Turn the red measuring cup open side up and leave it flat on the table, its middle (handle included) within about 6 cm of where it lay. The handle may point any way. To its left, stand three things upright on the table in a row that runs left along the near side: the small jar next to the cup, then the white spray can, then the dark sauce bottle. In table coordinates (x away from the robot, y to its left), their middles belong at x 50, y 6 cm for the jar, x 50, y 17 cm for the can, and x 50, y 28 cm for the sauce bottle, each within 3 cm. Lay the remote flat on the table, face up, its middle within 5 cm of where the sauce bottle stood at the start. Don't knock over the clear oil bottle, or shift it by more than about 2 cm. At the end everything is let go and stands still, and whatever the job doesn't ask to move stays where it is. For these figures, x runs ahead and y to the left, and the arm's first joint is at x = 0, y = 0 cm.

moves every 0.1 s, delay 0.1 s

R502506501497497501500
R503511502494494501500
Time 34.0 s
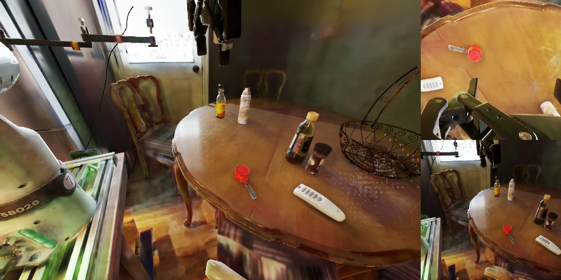C533 R500512342505599516450489586088e387431286

R507523504488488502500
R511532507483483503500
R516541510478478504500
R521546512475475505500
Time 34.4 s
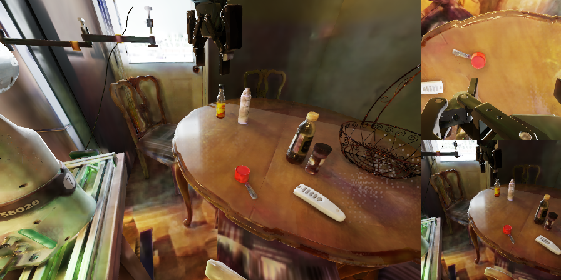C533 R500518342503600505442497581088e392429289

R525550514474473505500
R528552515473473505500
R529552516473472506500
R529552517473472506500
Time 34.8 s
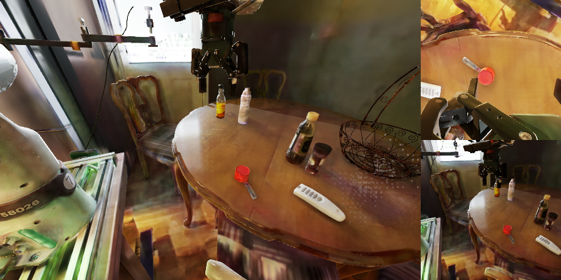C533 R504533344500598478423514562088e408426299

R528551517473472506500
R527550516473472506500
R526549515472473507500
R525548514472474507500
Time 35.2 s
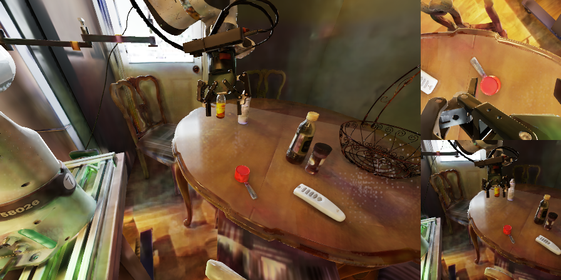C533 R510549348506588453408523532088e427429312

R526548515472474506500
R526549515471474506500
R525549514471474505500
R524549514471474505500
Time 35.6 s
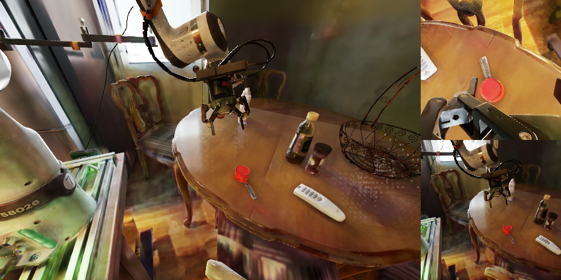C533 R515564350518573434403523499088e443437325

R523549512471474505500
R522549509471475505500
R521545506472477504500
R520541503474478504500
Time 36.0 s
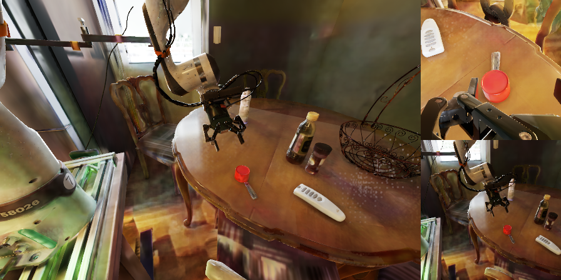C533 R519580352534554424406513467088e454450339

R517531502479483503500
R515522502484487502500
R513509503489492500500
R511499503493495499500
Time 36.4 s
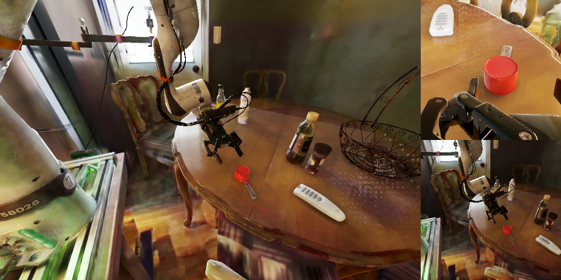C533 R521592352546541421413501450088e459462349

R510493503496497499500
R508491503497498499500
R507491503
R506491502
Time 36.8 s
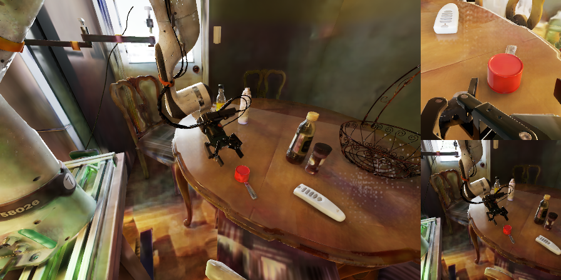C533 R523593352548539422415500448088e459464350

R505493502
R503496501
R501498501
hold
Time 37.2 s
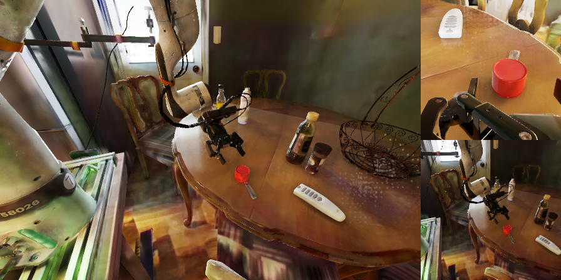C533 R524591353549537421415500447088e459464351

hold
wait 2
R504506494
R507511488
R511517482
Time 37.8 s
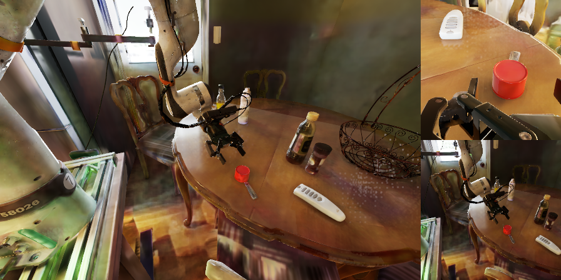C533 R525591352549537421415500447088e459464351

R514523478
R513525479
R512524480504501501500
R510521483504501500500
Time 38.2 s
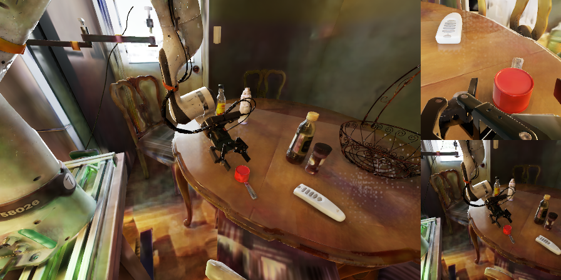C533 R529594346550534420416498446088e461466351

R510519485505501500500
R507517488505501500500
R505516490505501500500
R502514494505501500500
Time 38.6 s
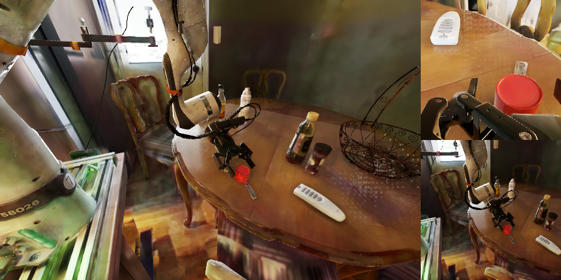C533 R532596341550534420416497446088e463468350

R500513497505501500500
R499512499505501499500
R499512500505501499500
R499512500505501499500
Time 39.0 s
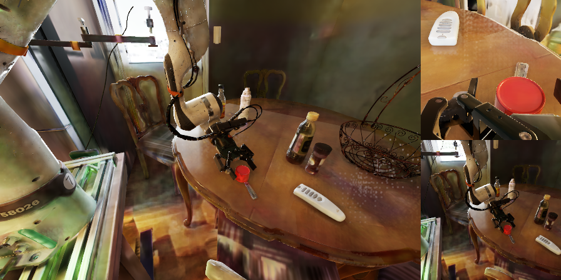C533 R533597340549534420415497447088e464468349

R499510499504501500500
R499507499503501500500
R499503499
R499500501501500500460
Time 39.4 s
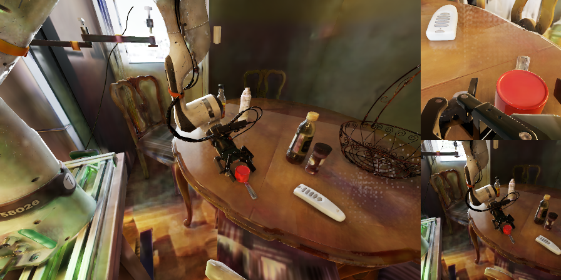C533 R533599340549537421415500447088e464469349

R498499502500500500460
R498499502500500500460
R498499501500500500460
R499498500500500500460
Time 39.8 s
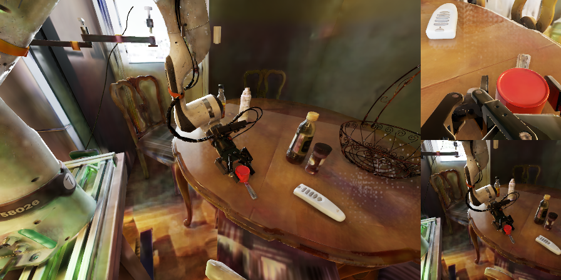C533 R532600340549537421415500447062e464469349

R499498499500500500460
R500498499500500500460
R500498499500500500460
R500498499500500500460
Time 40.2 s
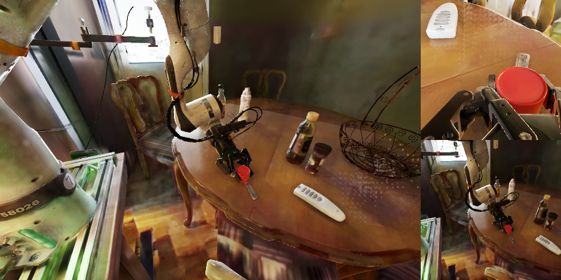C533 R532600341549537421415500447051e464469349

R499498499
R499498499
R499498499
R499498499
R499491499
R499483499
R500472496
R501463494
R501462490
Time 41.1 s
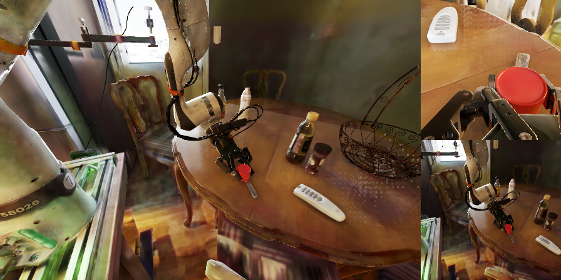C533 R533597340549538421415501448051e464466348

R501464488
R500474490498499502490
R500484494498499502490
R499492497498499503490
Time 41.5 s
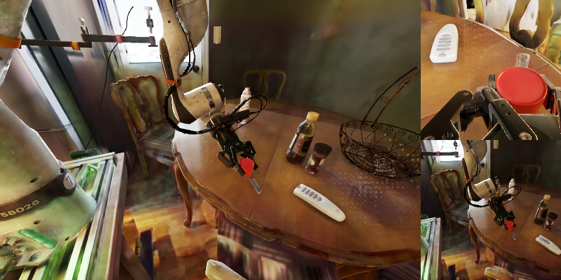C533 R533589338549538421414503448051e461460344

R500496499497498503490
R500497500498498503490
R501497501498499502490
R501497501
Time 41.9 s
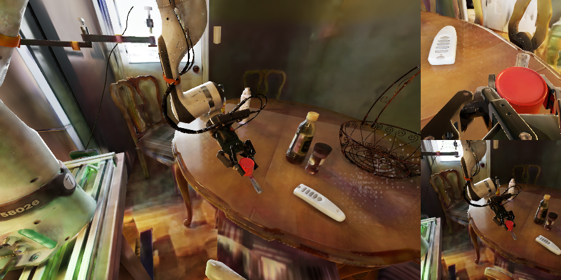C533 R533588337549538421415502448051e461459343

R501497501
R501497501
R501498501
hold
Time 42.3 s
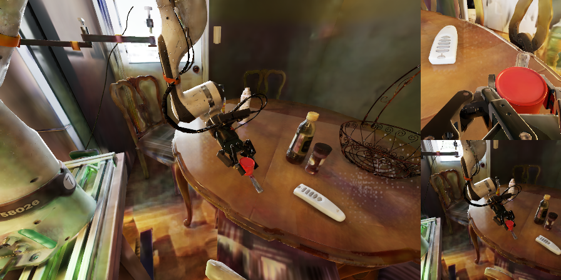C533 R533587337549538421415500447051e461458343

hold
hold
hold
hold
hold
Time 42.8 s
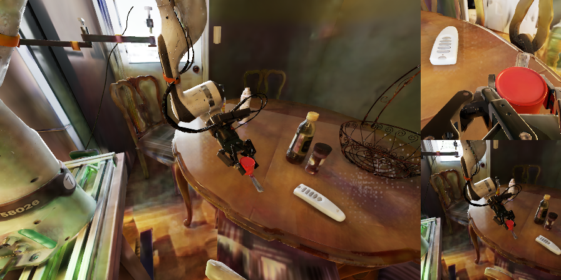C533 R533587337549537421415500447051e460458343

hold
R499498499505505493490
R499495498510510486490
R500490497520518473490
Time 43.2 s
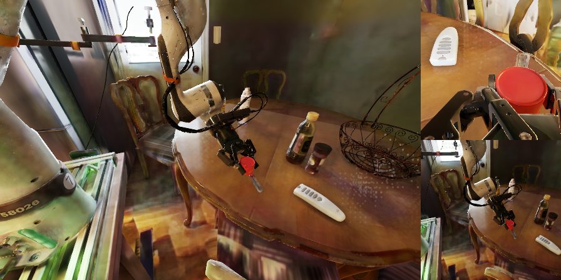C533 R533587337549537421414503448051e460458343

R500485496527525463490
R501483495534530455490
R500483495539533450490
R499488495542534447490
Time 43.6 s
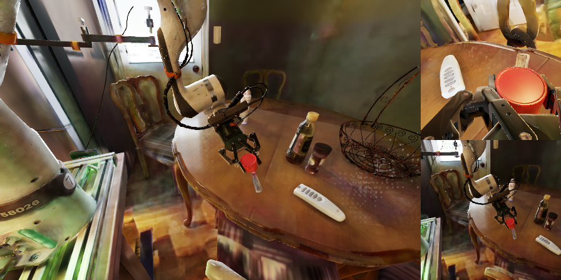C533 R534582336543540419414544476051e459455341

R497491493543535446490
R495496492543535446490
R494500492543536446490
R494505492543536446490
